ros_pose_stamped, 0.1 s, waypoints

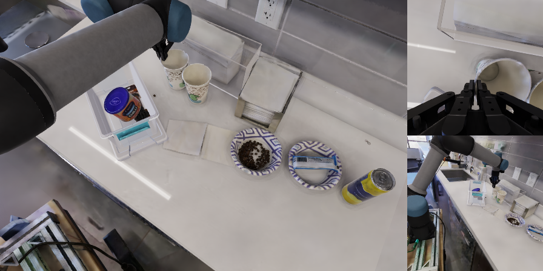R 670 273 120, 4 -11 -99, 28 -95 11, 4. Camera 302 -206 725, 35 29 -89, 65 -76 0
pose: {position: {x: 0.6695, y: 0.2734, z: 0.1196}, orientation: {x: 0.988, y: 0.142, z: 0.012, w: 0.055}}
gripper: {position: 0.0043}

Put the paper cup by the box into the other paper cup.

pose: {position: {x: 0.6687, y: 0.2705, z: 0.1193}, orientation: {x: 0.989, y: 0.137, z: 0.007, w: 0.054}}
gripper: {position: 0.0000}
